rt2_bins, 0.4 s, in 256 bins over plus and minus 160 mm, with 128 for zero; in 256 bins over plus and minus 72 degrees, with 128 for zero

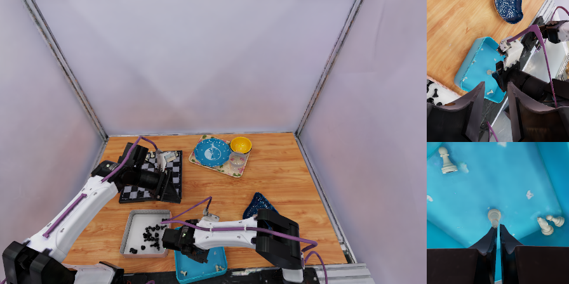R 87 14 38, 23 -15 -96, -41 -91 4, 4. L 222 91 240, 7 -80 -59, -58 -51 63, 32. Camera -108 -16 886, 67 -4 -74, -4 -100 1

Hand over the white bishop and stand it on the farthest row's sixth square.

0 142 122 123 129 129 128 240 128 128 128 128 128 128 161
